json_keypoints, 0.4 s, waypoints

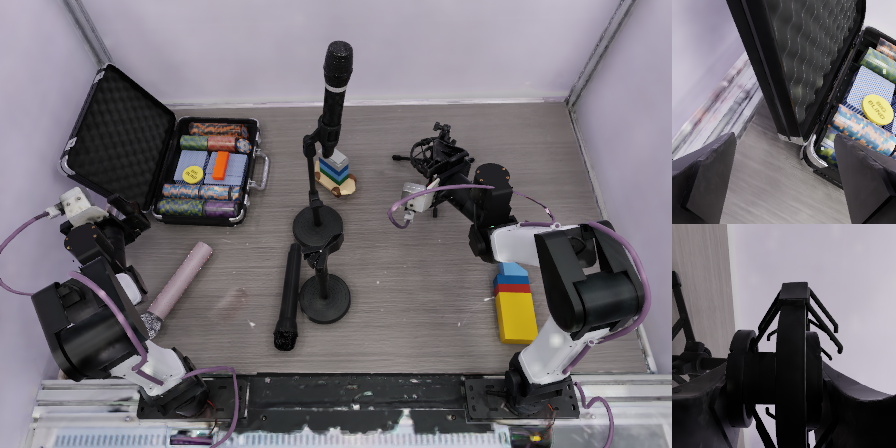R 454 -169 168, 80 58 -15, 21 -4 98, 42. L 353 488 118, 92 35 -19, 39 -89 26, 74. Camera -159 12 964, 49 2 -87, 0 -100 -3
{"right": {"points": [357.6, -238.1, 186.6, 447.4, -167.9, 137.9, 460.6, -170.2, 198.4]}, "left": {"points": [242.4, 446.3, 140.7, 370.9, 446.3, 130.5, 334.5, 529.6, 106.3]}}

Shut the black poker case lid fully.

{"right": {"points": [351.4, -240.4, 205.5, 444.4, -171.2, 173.1, 449.5, -171.9, 192.5]}, "left": {"points": [295.0, 465.6, 138.6, 423.6, 465.8, 128.5, 386.9, 549.3, 104.1]}}
